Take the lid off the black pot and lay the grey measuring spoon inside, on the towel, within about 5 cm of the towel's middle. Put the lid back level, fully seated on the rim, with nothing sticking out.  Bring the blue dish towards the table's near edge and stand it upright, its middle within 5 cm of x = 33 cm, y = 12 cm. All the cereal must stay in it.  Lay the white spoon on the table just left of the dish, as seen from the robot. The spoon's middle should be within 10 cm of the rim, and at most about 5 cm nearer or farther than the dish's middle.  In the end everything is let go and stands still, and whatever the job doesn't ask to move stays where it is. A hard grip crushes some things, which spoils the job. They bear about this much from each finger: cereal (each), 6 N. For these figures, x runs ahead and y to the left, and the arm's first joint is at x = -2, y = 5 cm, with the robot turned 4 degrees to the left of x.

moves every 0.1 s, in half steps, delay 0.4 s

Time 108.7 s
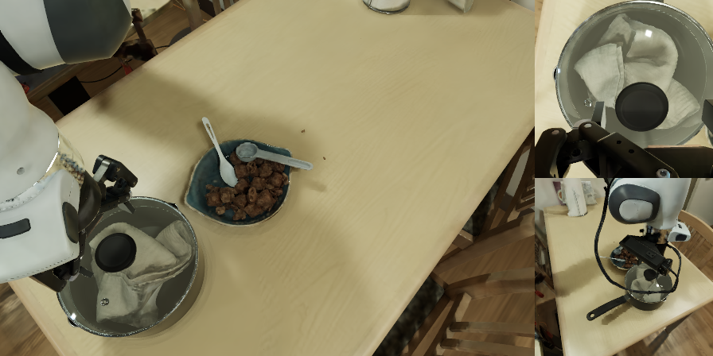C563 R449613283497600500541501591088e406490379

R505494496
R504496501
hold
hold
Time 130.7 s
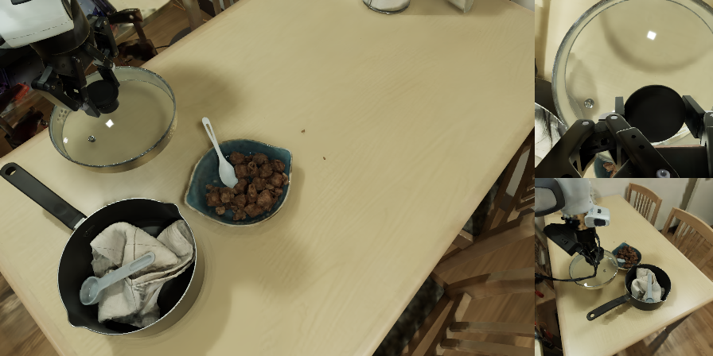C563 R438605337502600501533499594056e371469403

R544500326504500505490
R543502330
R543502335
R534510371
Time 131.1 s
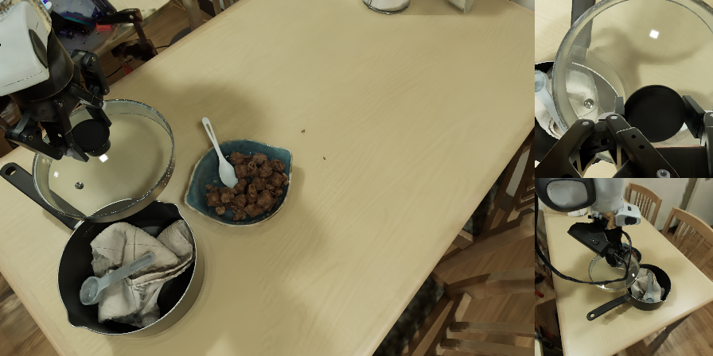C563 R441603314502600499534500594056e380473395

R527518407
R519510450
R513496477
R510480492
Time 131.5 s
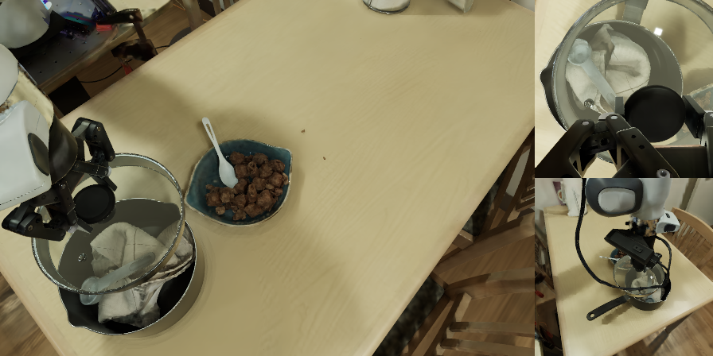C563 R446605293502600500534499594056e393481383

R506468498
R502468499
R499478503
R493488504
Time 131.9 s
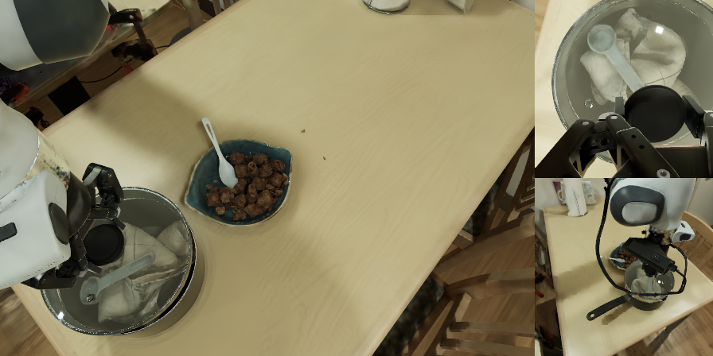C563 R449611281500600500533500594056e400489375

R492494507
R491500505
R491502505
R494502506
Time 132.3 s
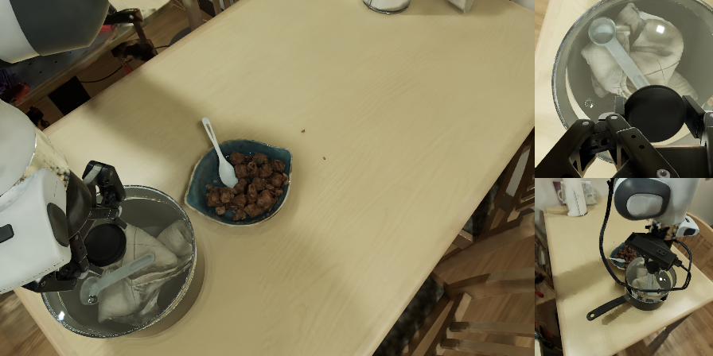C563 R450608280501600501533499594056e400489375

R496502506
hold
hold
hold
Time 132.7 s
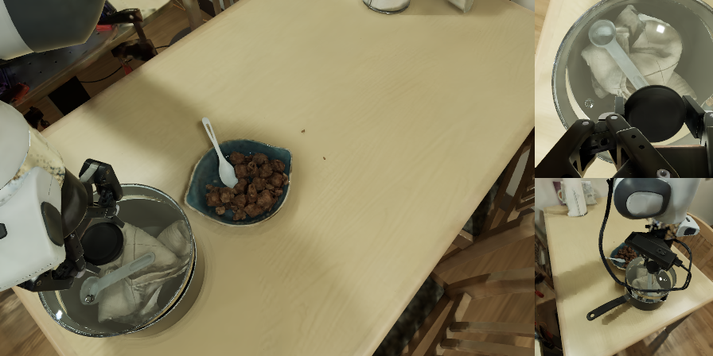C563 R450607281501600502533498594056e399488375

hold
hold
R501500496
R499500496
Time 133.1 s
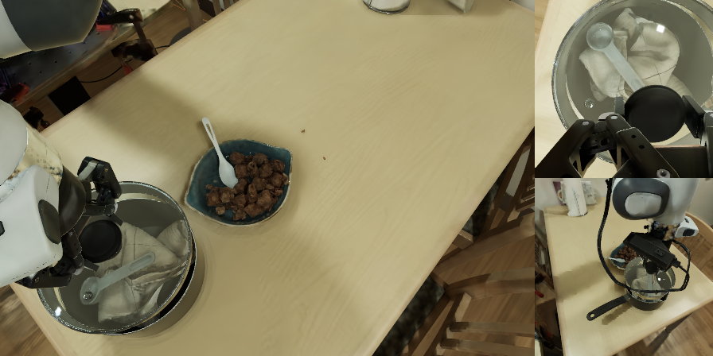C563 R449607281501600502534498594056e399488375

R499500496
hold
hold
hold
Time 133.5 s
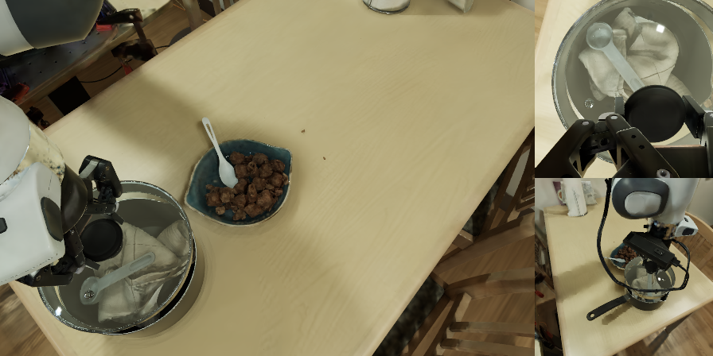C563 R450607282500600502534498594056e399488376

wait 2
R500512500499500503490
R501524502
R501532502
R500538500
R501532496
R502524493
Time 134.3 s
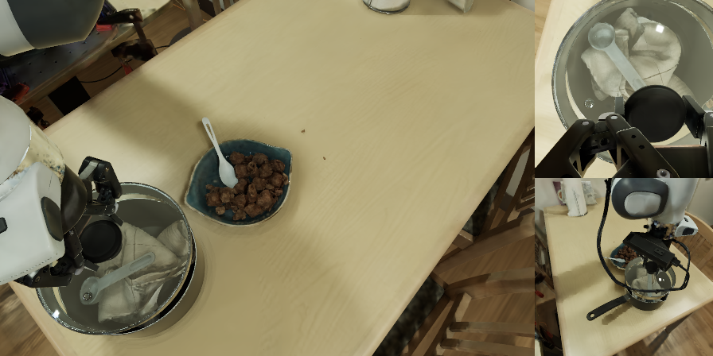C563 R449607281500600501534499594056e399488376

R504516492
R506512492
R506508492
R506506494
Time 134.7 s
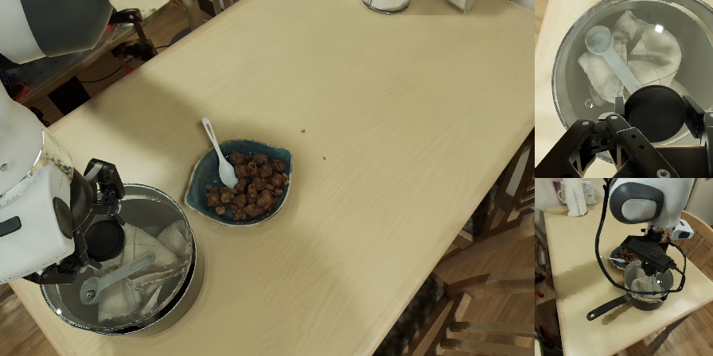C563 R449611282499600500534500594056e400488376

R506504494
R506502494
R505500496
hold
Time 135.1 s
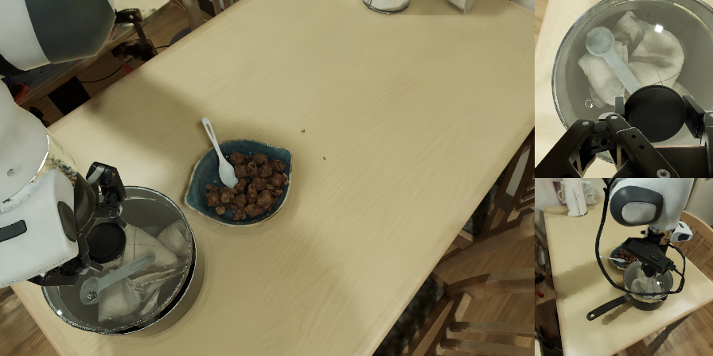C563 R448612282499600500534500594056e400489375

hold
hold
R499500504
R499500504
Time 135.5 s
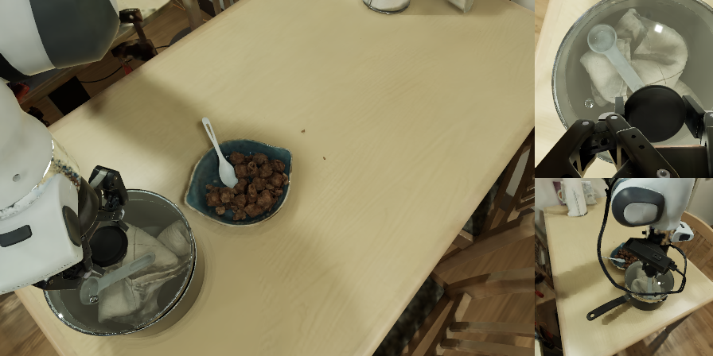C563 R449612281498600500533501594056e401490375

R499500504
R499500504
R499500504
R499498504
R499498504
R499502504
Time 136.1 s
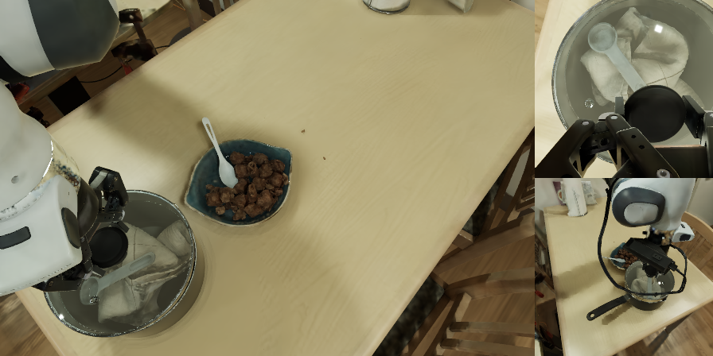C563 R449612281499600500534501594056e401490374

R499506503
R499510503
R498514501
R500518500
R501522497
R503526495
R502528493
R502528493
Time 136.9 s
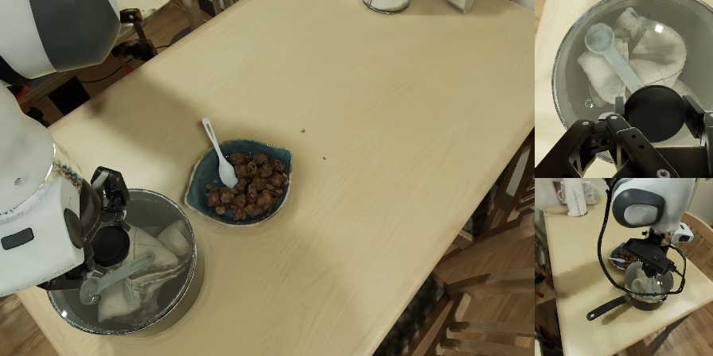C563 R449613282499600501534500594056e401490374

R502526493
R502520493
R502516493
R501512491
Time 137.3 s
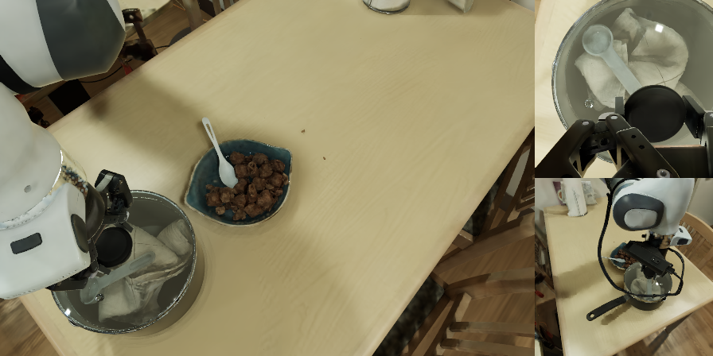C563 R449616282499600502534499594056e402491373

R501508491
R501508491496496499490
R501506491496496499490
R501506491496496499490
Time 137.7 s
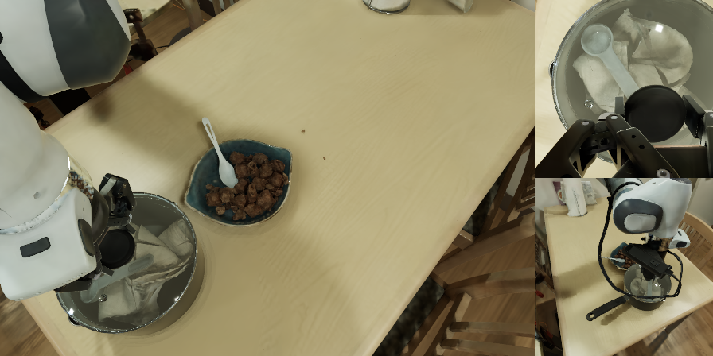C563 R449618282499600502535499594056e403492372

R502506493
R501504496
hold
hold
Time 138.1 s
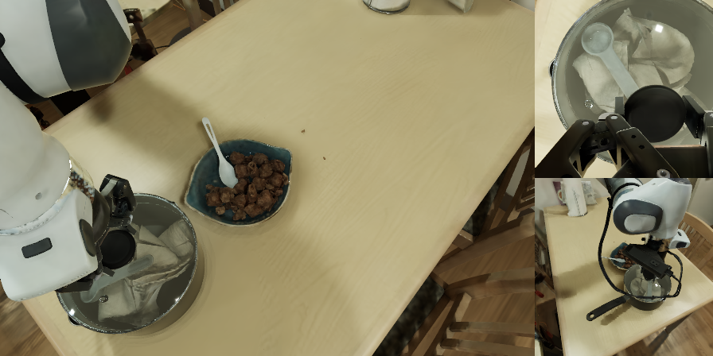C563 R449619282499600501534499594056e403492372

hold
R499500498498500501525
R499500498498500501525
R501470502498500501525
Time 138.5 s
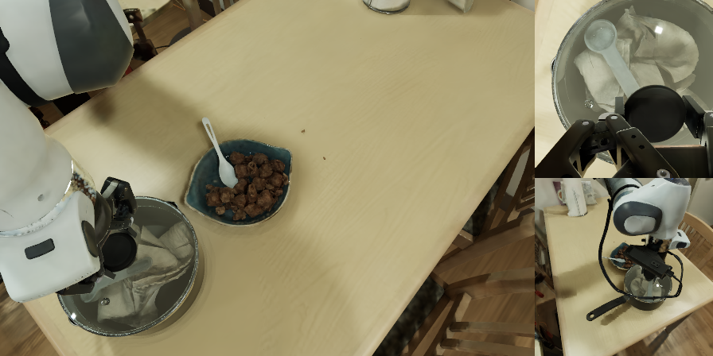C563 R450619281499600500533500594056e403493372

R499440511501500502517
R510420549504512505500
R516410587509524508495
R524450633513540513487
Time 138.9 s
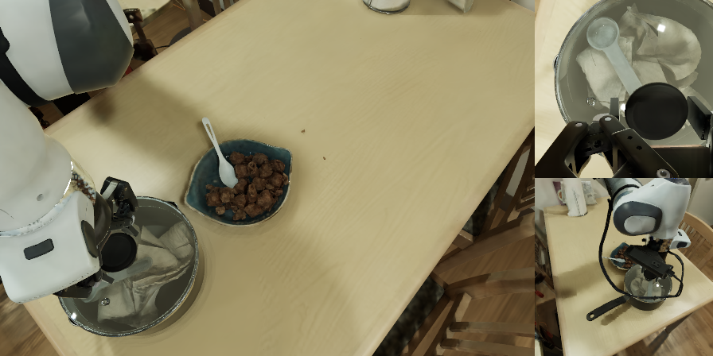C563 R450619280500600499533501594068e403492373

R528494663514550517488
R524536677514556518488
R520560677513556521493
R517566669513558521488
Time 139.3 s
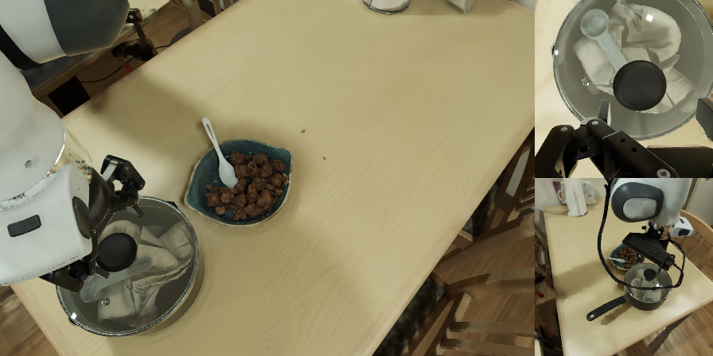C563 R454611282501600499537500593080e401489375

R521564661511560520492
R526564656512566517486
R531566654513570515491
R529570642511562513490
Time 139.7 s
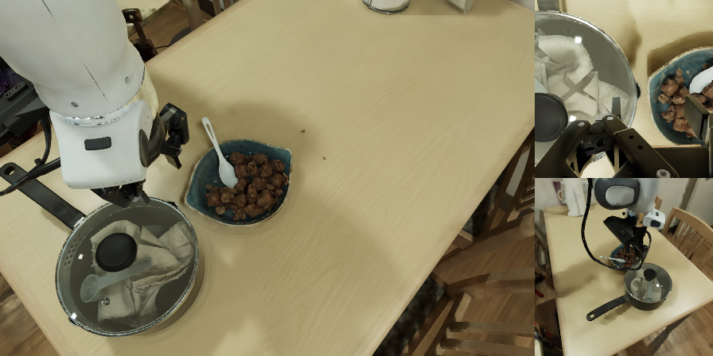C563 R463613309496600507561496579059e403485385

R528576630508550512500
R518574599506534511500
R511568572502522508500
R500548540502514506500
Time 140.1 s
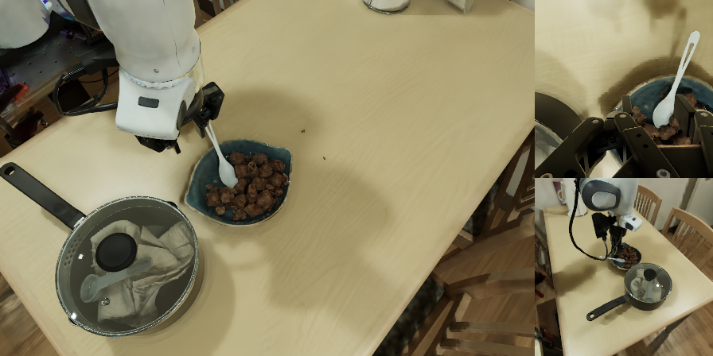C563 R469622332493599515582497557044e407486390

R494528521502510506500
R491514511501508504500
R492506509503506503500
R492506509503506503500
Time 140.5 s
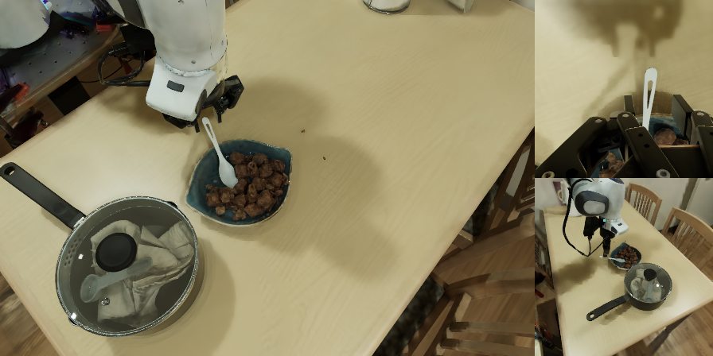C563 R473631346492598519590499545040e411488393

R492506509503506503500
R490506509501506504500
R492504507
R494502506
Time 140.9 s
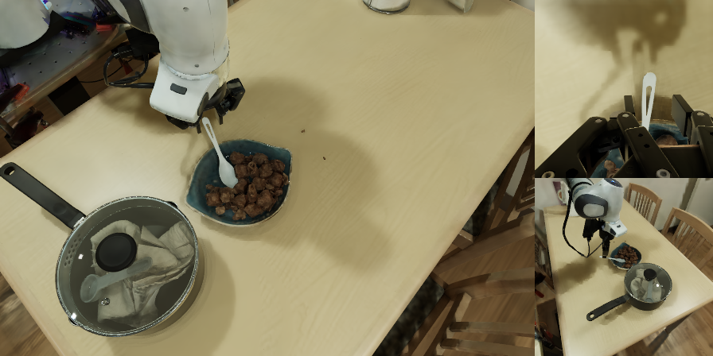C563 R474634347492598519590499543040e413489393

R497500505
hold
hold
hold
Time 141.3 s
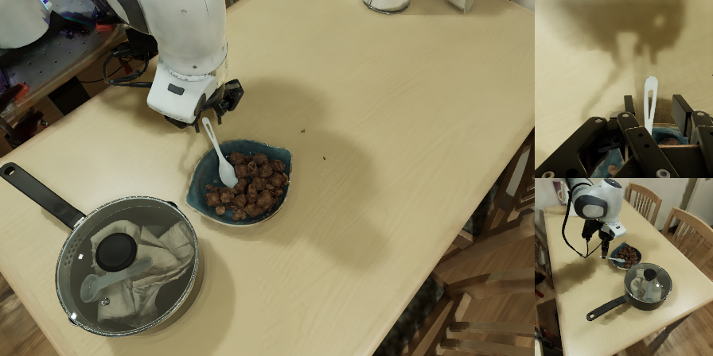C563 R473634348492598519591500541040e413489393

hold
hold
hold
hold
hold
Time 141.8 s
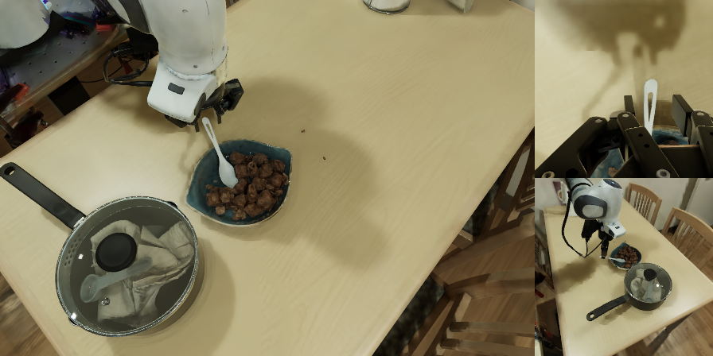C563 R473634348492598519592500540040e413489393

R501512497500500500495
R504524499500502500495
R504536499
R506544498
R511540494
R515534493
R516524493
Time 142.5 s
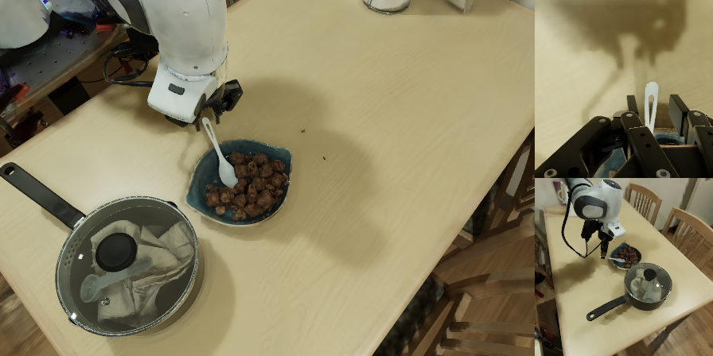C563 R472635349491598520592500540035e413489393

R516514493
R517510494
R517508494
R517508494
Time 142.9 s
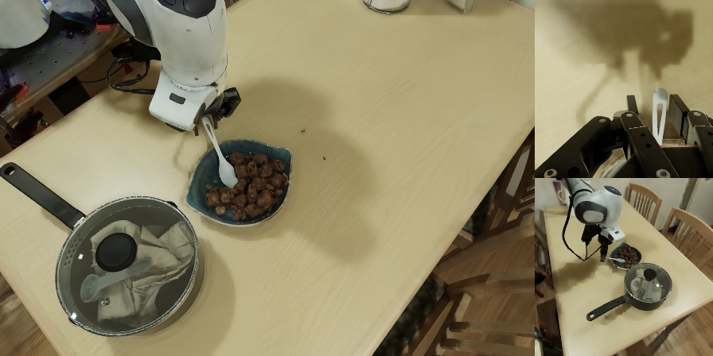C563 R471640349489597521592502539035e416492392

R517508494
R513508494501498496466
R507506496501498497466
R503504495501498497469
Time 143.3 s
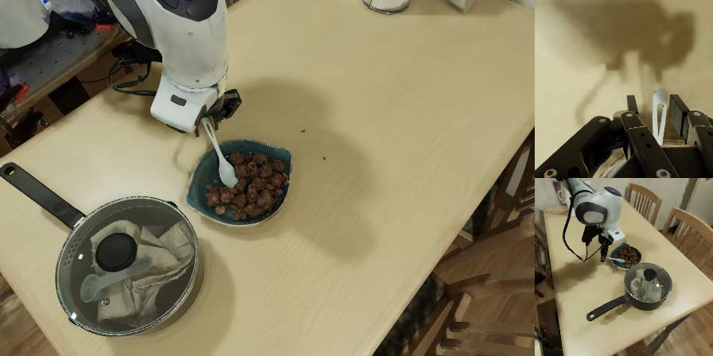C563 R471641349489597520592502539035e416492392

R501500496502500499480
R493486511500500500488
R487474525500500500488
R482464542500500500488
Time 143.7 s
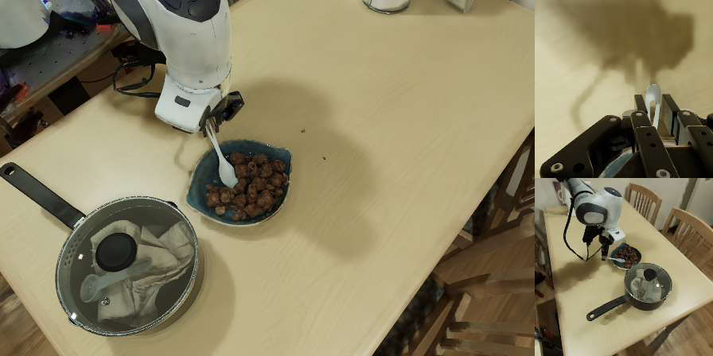C563 R473641349491598520592500539016e417493392

R474454555
R465440568
R460430578
R449432609493496498490
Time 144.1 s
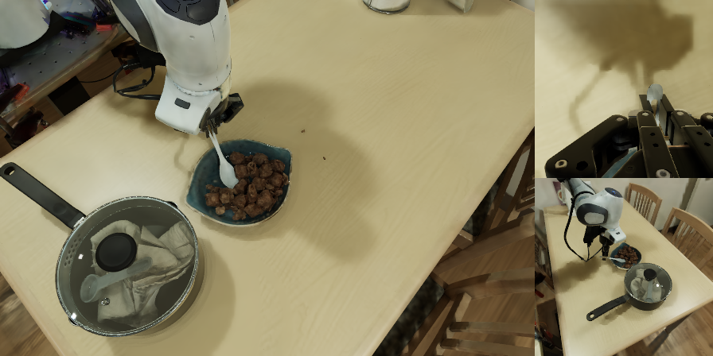C563 R473641349491598520592500540012e416492392

R439438636486490496490
R432464659479480492490
R429484675474474490490
R428506679468468485490
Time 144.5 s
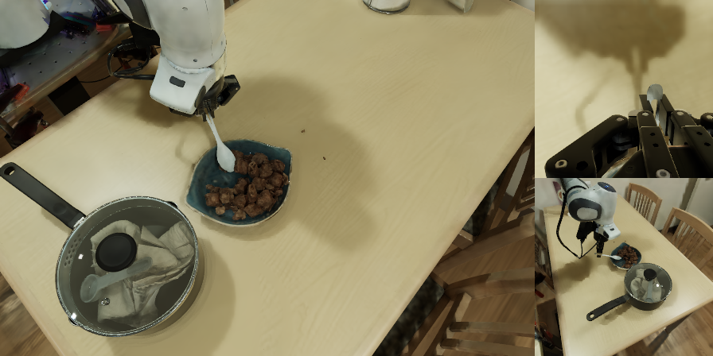C563 R472636357492597521591498541012e412487395

R429518675465464482490
R436542645474472485490
R444562619484482490490
R460564566492492494490
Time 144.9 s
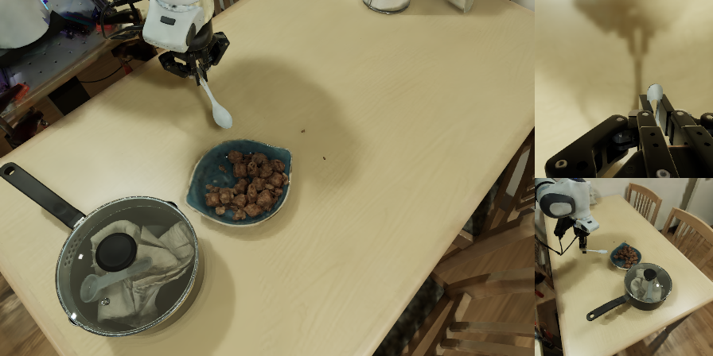C563 R468633374495599513588498548012e404480404

R476564525
R487556504
R491546499
R497530499
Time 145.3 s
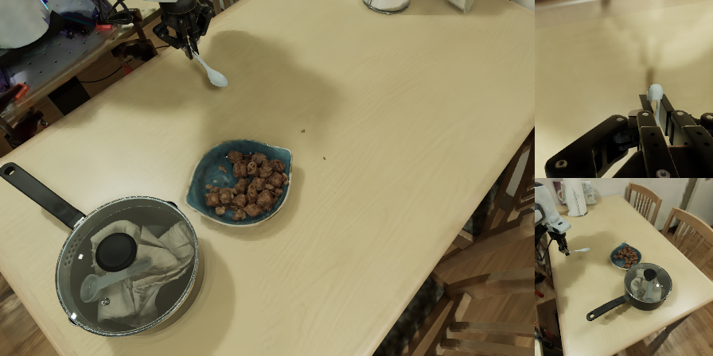C563 R460640400502600498578499562012e403479414

R500516500
R501506502
hold
R500500500500500500490
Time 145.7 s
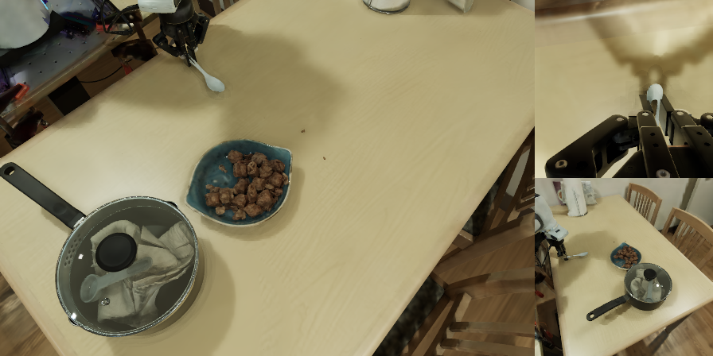C563 R458648402503600496577500563012e411483415

R500500500
hold
hold
R496500501
